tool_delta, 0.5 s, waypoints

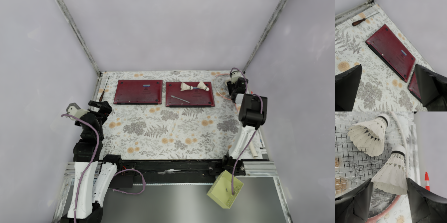R 466 923 721, 24 48 84, 91 -40 -3, 53. L -337 668 406, -37 22 90, 66 -61 43, 87. Camera 982, -2 86 50, 100 2 0

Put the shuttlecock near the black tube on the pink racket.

R499506510498503501494 L500500500
